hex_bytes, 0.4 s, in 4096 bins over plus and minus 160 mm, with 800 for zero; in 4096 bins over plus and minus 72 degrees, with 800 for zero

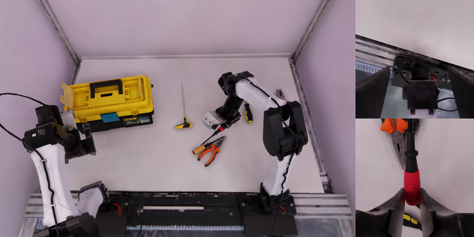R 169 889 477, -25 94 -24, -65 2 76, 22. L -364 779 307, -10 94 32, 95 0 30, 88. Camera 975, -3 87 50, 100 3 0

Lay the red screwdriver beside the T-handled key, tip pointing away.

7FE8047FF7FF7FC812FFF800800800800800800011
